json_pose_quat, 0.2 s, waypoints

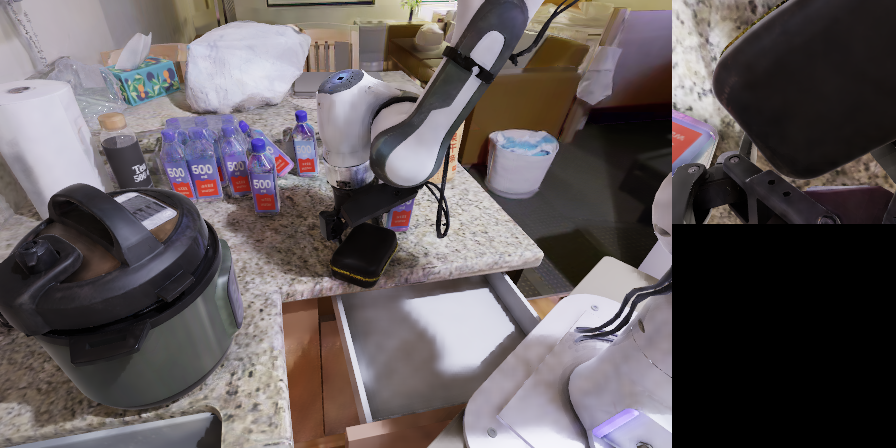R 495 35 24, 1 -17 -99, 21 96 -16, 85. Camera 68 444 522, 61 -50 -62, -63 -78 0
{"arm": {"position": [0.495, 0.035, 0.024], "rotation": [0.014, 0.104, 0.991, -0.083], "gripper": 0.085}}

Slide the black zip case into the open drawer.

{"arm": {"position": [0.457, 0.022, 0.024], "rotation": [0.001, 0.155, 0.986, -0.057]}}
